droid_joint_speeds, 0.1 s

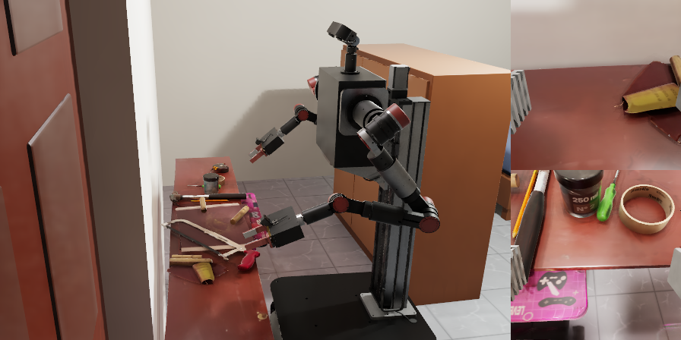R joints 65 -69 -70 -135 26 65 3, 305 -415 148, 76 -3 -65, -2 -100 1, 70. L joints -50 -88 105 -140 28 34 -19, 396 406 165, 93 0 -36, 0 -100 -2, 70. Camera 514 1775 889, -9 -93 -34, -99 10 0

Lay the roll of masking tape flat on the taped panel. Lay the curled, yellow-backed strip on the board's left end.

[0.07, 0.01, 0.04, 0.18, 0.08, -0.08, -0.10, 0.00, 0.00, 0.00, 0.00, 0.00, 0.00, 0.00, 0.00, 0.00]
